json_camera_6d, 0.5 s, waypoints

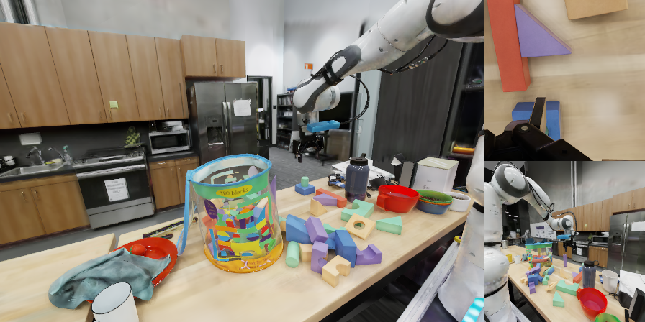R 300 1 875, 11 97 23, -93 18 -31, 88. Camera 469, -6 -96 -27
{"arm": {"position": [0.300, 0.001, 0.875], "rotation": [0.344, 0.184, -0.921, -0.932, 0.184, -0.312], "gripper": 0.088}}

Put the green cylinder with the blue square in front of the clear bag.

{"arm": {"position": [0.336, 0.060, 1.043], "rotation": [0.295, 0.230, -0.927, -0.953, 0.139, -0.269], "gripper": 0.088}}
